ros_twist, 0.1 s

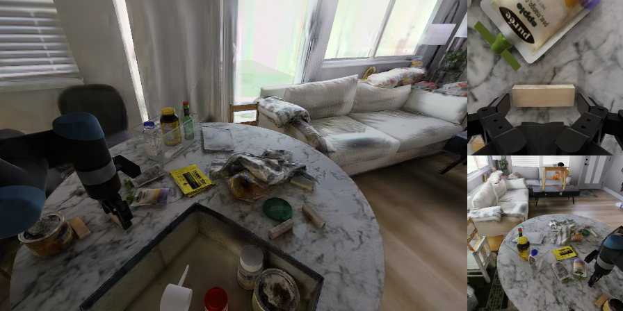R 344 10 17, -1 0 -100, 0 -100 0, 85. Camera 213 -466 494, 69 46 -56, 57 -82 2

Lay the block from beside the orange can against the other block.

twist: {linear: {x: -0.005, y: 0.002, z: 0.065}, angular: {x: 0.00, y: 0.01, z: -0.04}}
gripper: {position: 0.085}
